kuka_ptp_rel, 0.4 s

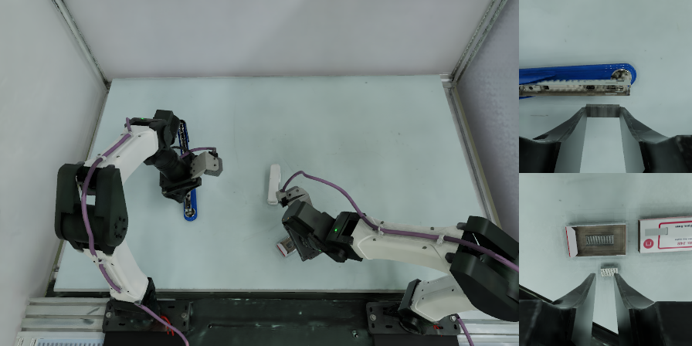R joints 59 81 41 -22 12 26, 164 -63 52, 42 29 -86, 53 -85 -3, 20. L joints -8 103 72 -60 18 73, 301 248 72, -4 -32 -95, -98 -15 10, 34. Camera -170 3 961, 51 4 -86, 2 -100 -4

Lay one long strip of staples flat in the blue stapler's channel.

R: PTP_REL {A1 -2.87, A2 9.54, A3 15.58, A4 -18.24, A5 0.03, A6 33.59}
R: GRIP(19.4)
L: GRIP(29.5)
